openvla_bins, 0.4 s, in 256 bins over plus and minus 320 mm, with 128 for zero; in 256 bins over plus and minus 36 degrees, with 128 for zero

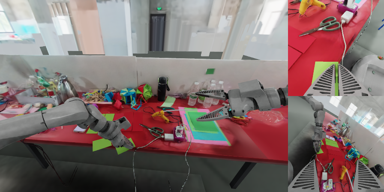R 242 44 517, -79 17 60, 20 -84 50, 119. L -74 293 684, 45 63 63, 48 43 -77, 8. Base. Camera 612, -1 -87 -50

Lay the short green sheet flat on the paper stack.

128 128 128 128 128 128 253 128 128 128 129 128 128 0 128 128 128
